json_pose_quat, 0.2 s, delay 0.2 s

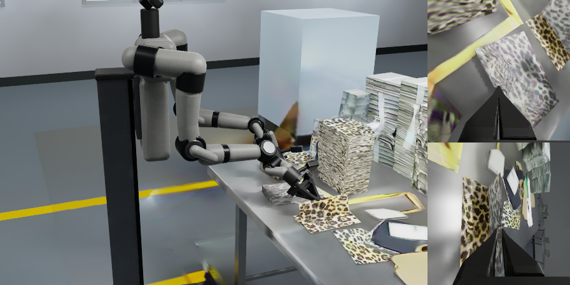R 545 -256 74, 61 -58 -54, 11 -62 78, 8. L 531 -21 38, 39 -46 -80, -47 -84 26, 0. Base. Camera -118 -1677 834, 20 92 -34, 98 -21 0
{"right": {"position": [0.545, -0.256, 0.074], "rotation": [0.397, 0.858, 0.186, 0.266], "gripper": 0.008}, "left": {"position": [0.531, -0.021, 0.038], "rotation": [0.195, 0.927, -0.200, 0.251], "gripper": 0.000}, "base": [0.000, 0.000, 0.000]}

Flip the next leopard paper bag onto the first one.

{"right": {"position": [0.545, -0.259, 0.073], "rotation": [0.397, 0.859, 0.185, 0.266], "gripper": 0.000}, "left": {"rotation": [0.195, 0.927, -0.200, 0.250]}}
